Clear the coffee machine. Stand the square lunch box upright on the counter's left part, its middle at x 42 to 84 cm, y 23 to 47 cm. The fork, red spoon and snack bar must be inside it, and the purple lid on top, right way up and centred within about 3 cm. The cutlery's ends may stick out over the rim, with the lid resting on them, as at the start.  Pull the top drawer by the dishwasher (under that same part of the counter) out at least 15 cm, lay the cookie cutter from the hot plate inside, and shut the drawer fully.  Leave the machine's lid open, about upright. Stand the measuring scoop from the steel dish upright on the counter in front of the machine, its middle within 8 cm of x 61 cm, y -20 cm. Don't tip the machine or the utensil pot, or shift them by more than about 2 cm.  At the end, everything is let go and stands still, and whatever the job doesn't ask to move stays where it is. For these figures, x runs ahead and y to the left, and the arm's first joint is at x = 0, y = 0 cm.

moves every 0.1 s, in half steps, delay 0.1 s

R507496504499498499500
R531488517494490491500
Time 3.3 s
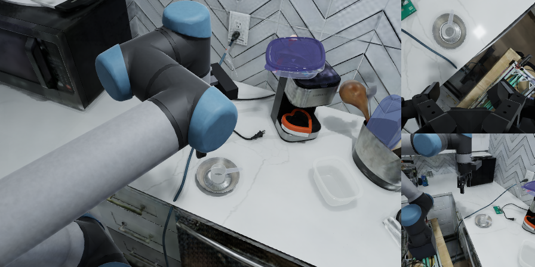C547 R495634366501600499539499408085

R563474539487478484500
R594464565482466476500
R616458593476458470500
R633458625471452464500
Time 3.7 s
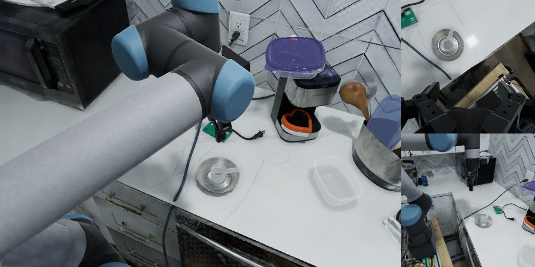C547 R511628376516598491554484417085

R635462656468448461500
R629470684467446457500
R614482705465446456500
R591494716464450454500
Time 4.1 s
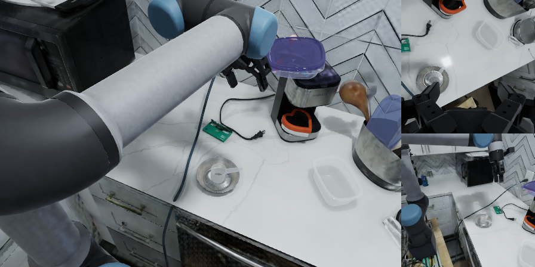C547 R532622403542589483568457440085

R563506719465454456500
R534516707468458459500
R511524685472464463500
R495528653476472470500
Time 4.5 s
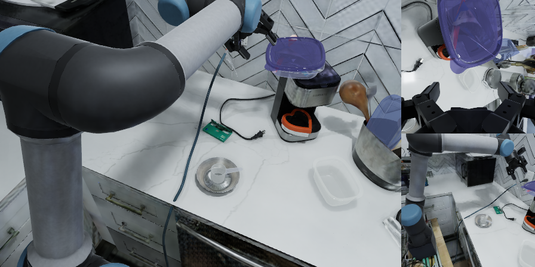C547 R543623446572567482563426475085

R487528616483480477500
R488520571489488486500
R493512530494496494500
R499506507
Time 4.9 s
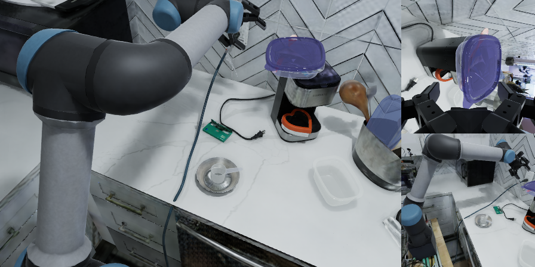C547 R542626461580557485556418486085

R499504501
R499506501
R500506500
R500506500
R500504500
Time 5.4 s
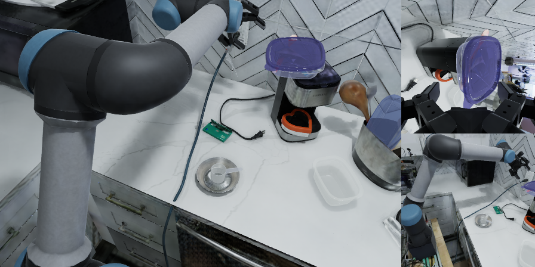C547 R542626462580558484556418486085

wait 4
R524522496
R574558487
R594574481500502500500
R562548487
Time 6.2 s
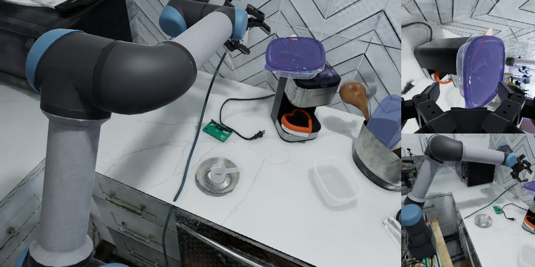C547 R549632460580558484556418487085

R518516496
hold
hold
hold
R504502496501498499475
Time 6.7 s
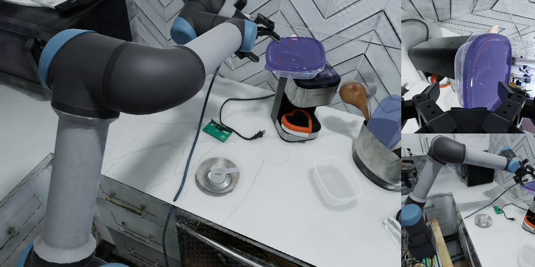C547 R554636459580558483556418486085

R507506493501496499475
R507504493501496499460
R504498496501498501460
R500492497501500501460
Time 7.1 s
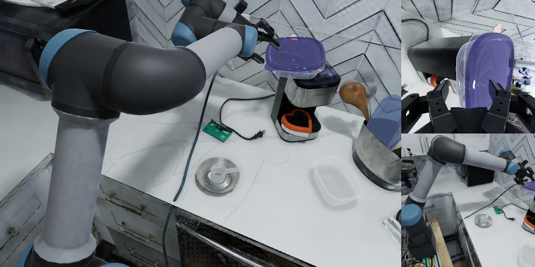C547 R555638459581557485556418487047

R500492497500500500460
R500490497501500499467
R500490500501500499478
R499494499501500499481
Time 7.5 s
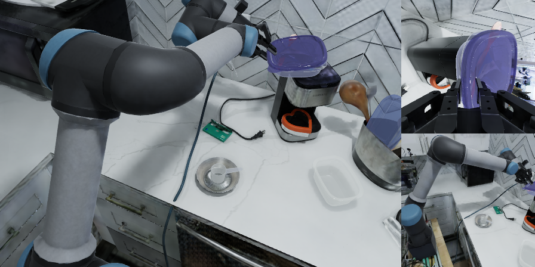C547 R555638458581557485556418487018

R499496499500500500482
R499498499500500500484
R499498499501500501484
R499498499501500501484
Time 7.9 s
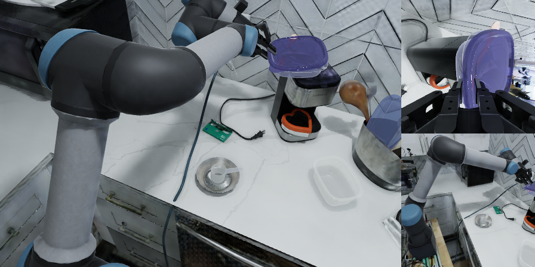C547 R555637458581557485555418487016

hold
hold
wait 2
R497480500
R494464500
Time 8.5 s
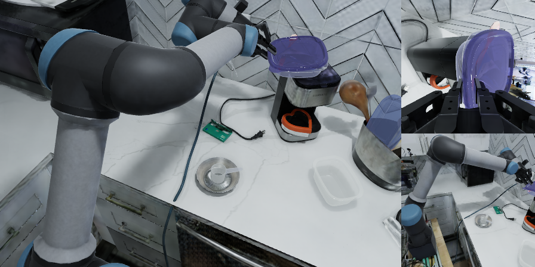C547 R555637458581557485556418487016

R469448497
R445444492
R427440491501496499490
R425442492501492499490
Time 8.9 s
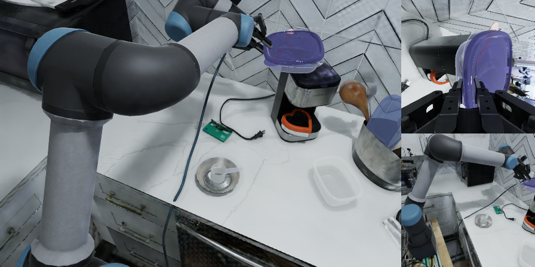C547 R547629458580558485556418487015

R419440492501482499490
R414436492501476499490
R408432489501466499490
R407430490501462501490
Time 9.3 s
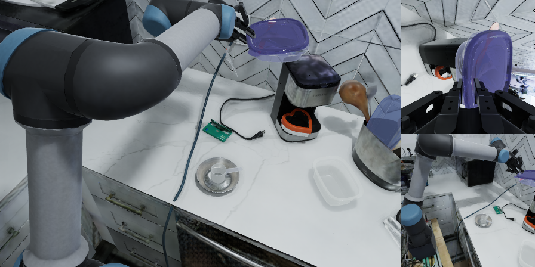C547 R532619457582557497557418495015

R407432490501458501490
R407432490503458500490
R407432490503458500490
R407430490503458500490
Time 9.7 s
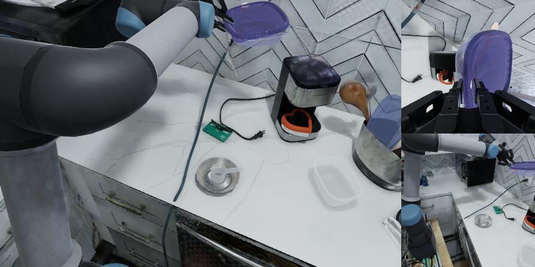C547 R516609455579558519557419510015

R407430490503458500490
R405432489501458499490
R439454492501472499490
R472476494501488499490
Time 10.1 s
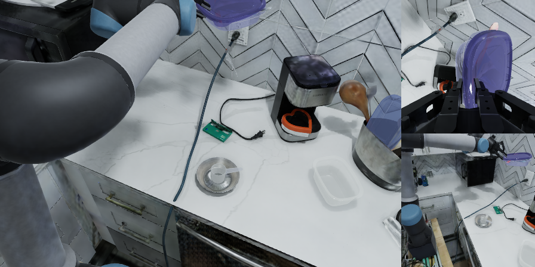C547 R500598454572558538553419524015

R497492497
R497492497
R497492497
R497492497
R499494499
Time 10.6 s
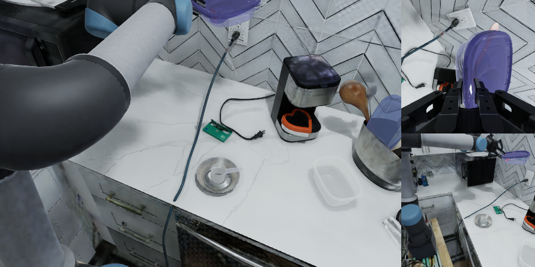C547 R500598454572558538553418523015

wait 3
R497504503
R487524510500496500490
R470554518500492500490
R453590526499488501490
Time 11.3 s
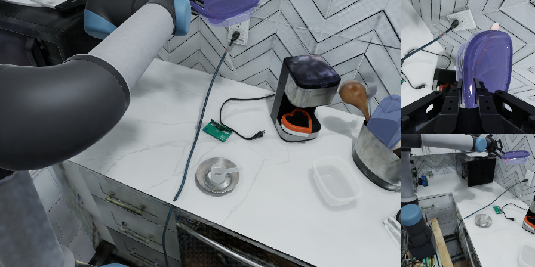C547 R498601455572557540552418524015

R436618532499484501490
R420642530499482501490
R408660523499478501490
R395672510499476501490
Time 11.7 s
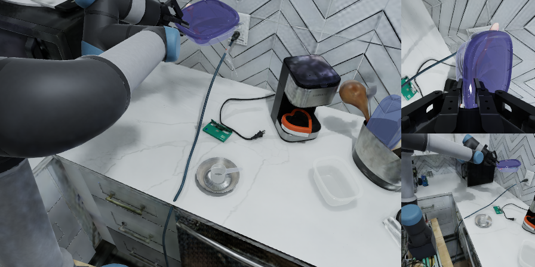C547 R484623460567557548550418529015

R386680494499474501490
R379682476499474501490
R379680456499472501490
R381672438499472499490
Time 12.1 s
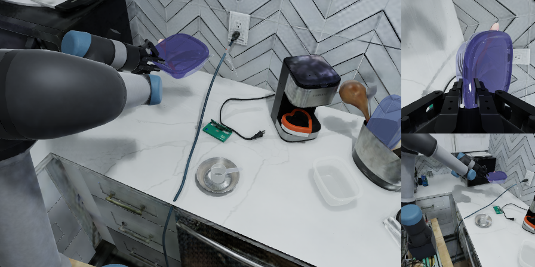C547 R463654457557558558545418536015

R385662419499470499490
R392644407499472499490
R402628397499472501490
R414608394499476501490
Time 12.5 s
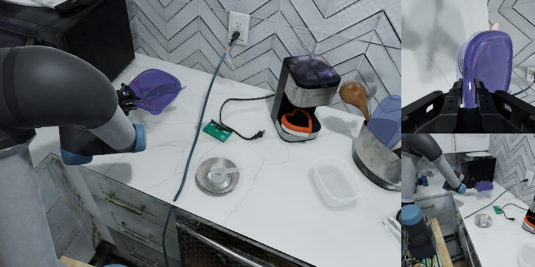C547 R443680441546557568537418543015

R425590394499476501490
R438572399499478499490
R450556409499480499490
R461544423499486499490
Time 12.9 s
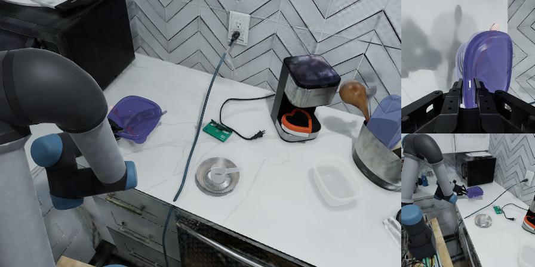C547 R431693423537557574531418548015

R474530442500490500490
R483520463499494499490
R495512483
R497508494
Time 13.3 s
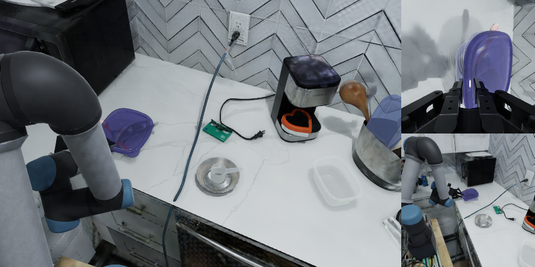C547 R427696415533557575529418549015

R500506497
R500506497
R503506497
R503506497
R501504499
hold
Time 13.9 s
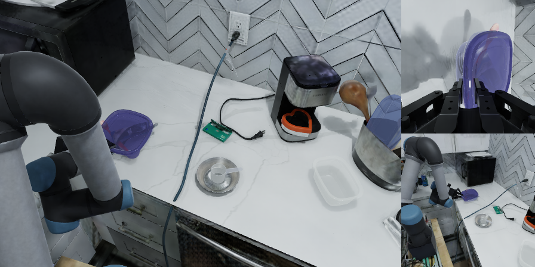C547 R427697415533557575528418550015

R500508500
R500516500
R500518500
R500514500
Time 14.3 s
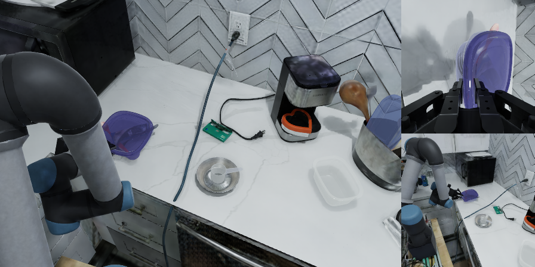C547 R427699415533557575528418550015

R500510500
R500510500
R499510499
R499510499
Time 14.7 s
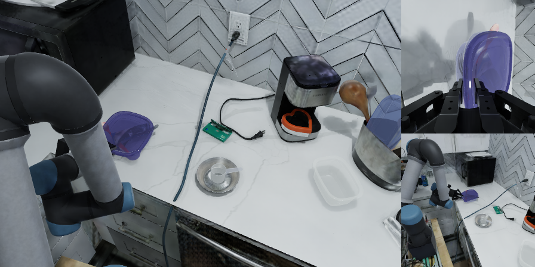C547 R427699415533556576528417549015

R499510499497498500525
R499510499497498500525
R499510499496500501525
R500508497497500500517
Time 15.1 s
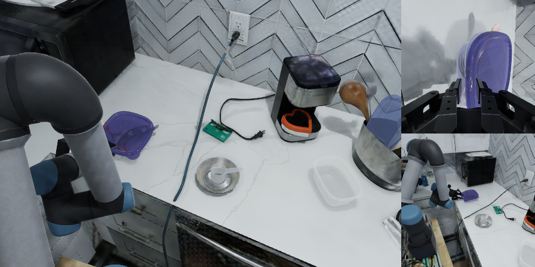C547 R427700415533557575528418549034

R501504499499500501506
R500500500
hold
hold
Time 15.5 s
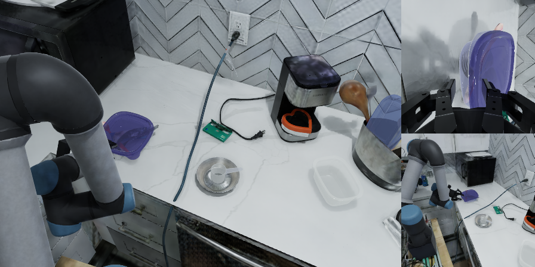C547 R427701415533558575529418550040

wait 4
R493486484
R486476469
R481468457
R481468457499502499500
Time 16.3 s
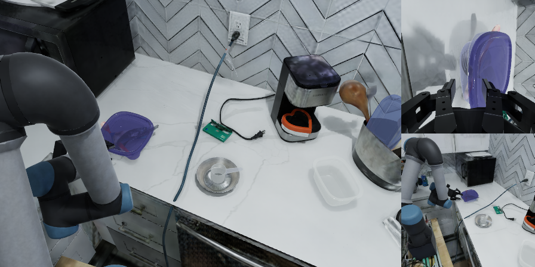C547 R426698411533557575529418550040

R477458447492504497486
R471448436486508494486
R464438423480512494486
R463434419477516491500
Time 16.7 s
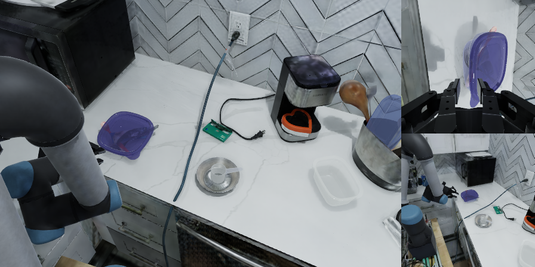C547 R420689400538562569529422555026

R461432418476516493500
R460430419476516493500
R460430419476516493500
R460430419476516490500
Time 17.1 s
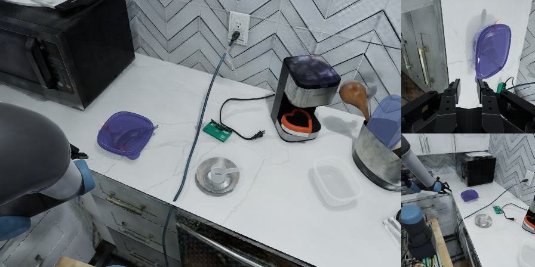C547 R413677384547570553531430564026

R475454449486510494500
R488480479496504499500
hold
hold
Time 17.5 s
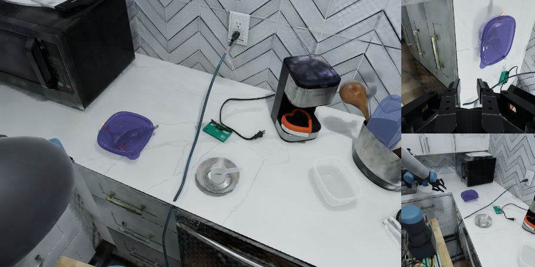C547 R410671378551572547533433567026

hold
hold
R500506503
R497522511
R493546524
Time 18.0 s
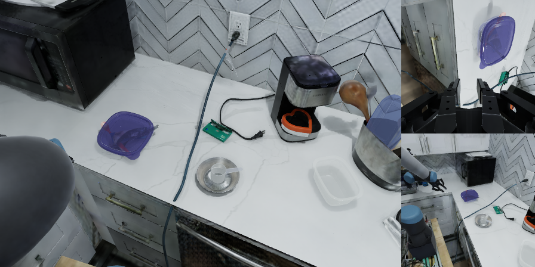C547 R410672379551572547533433566026

R491572534
R492594538
R495614538
R501628535
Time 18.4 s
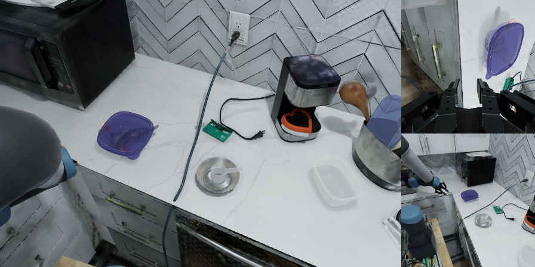C547 R408687385551572548533433566026

R507636530
R514640520
R521638510
R525632500
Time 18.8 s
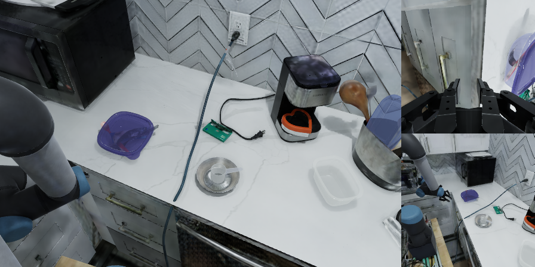C547 R410711390551571548533432566026

R530622493
R528606486
R528588483
R523566483
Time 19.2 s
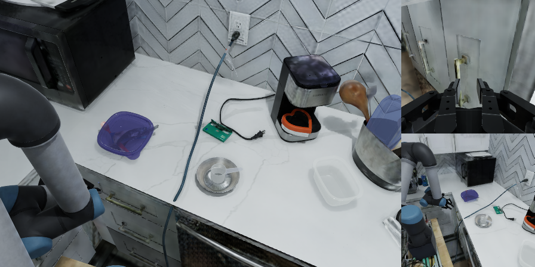C547 R414731388551571548533433566026

R517542489
R509520494
R503506497
R501504499
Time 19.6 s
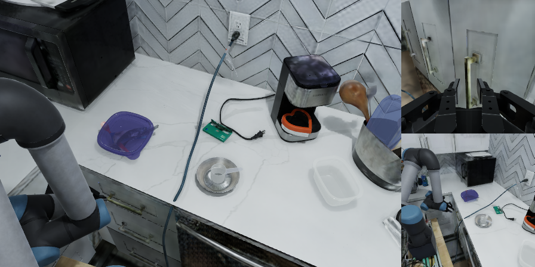C547 R416736387551571547533433566026

R501504499
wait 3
R507510504
R513518510
R517524514
R513520513
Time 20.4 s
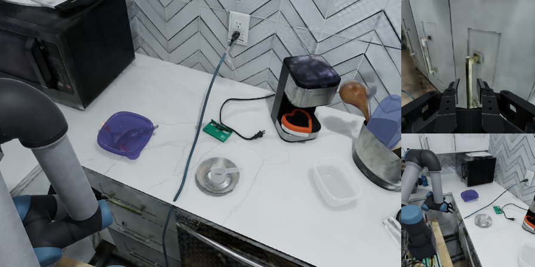C547 R418739388551572547532433567026

R513520513
R514520514
R517524517
R513518513
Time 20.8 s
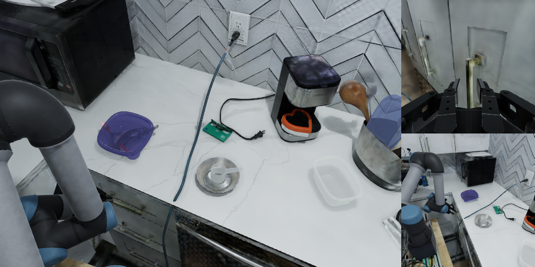C547 R421742391551572547532433567026

R513520513
R514520514
R517524517
R513518513
